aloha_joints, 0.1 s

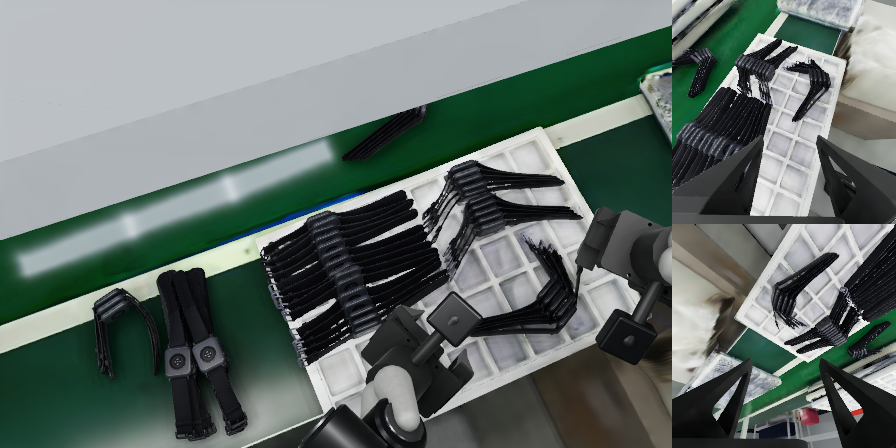R joints 59 76 90 -144 3 -26 -93, 292 -301 211, 19 -8 -98, 70 71 8, 82. L joints -3 36 -54 -149 14 68 -2, 289 -84 155, 30 -65 -70, -90 -43 1, 64. Camera 225 71 891, 31 -11 -94, -34 -94 0
[-0.052, 0.635, -0.939, -2.595, 0.249, 1.192, -0.043, 0.71, 1.030, 1.320, 1.571, -2.520, 0.057, -0.450, -1.624, 0.91]

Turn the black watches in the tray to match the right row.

[-0.062, 0.638, -0.944, -2.593, 0.251, 1.178, -0.034, 0.72, 1.014, 1.294, 1.437, -2.570, -0.010, -0.339, -1.621, 0.91]
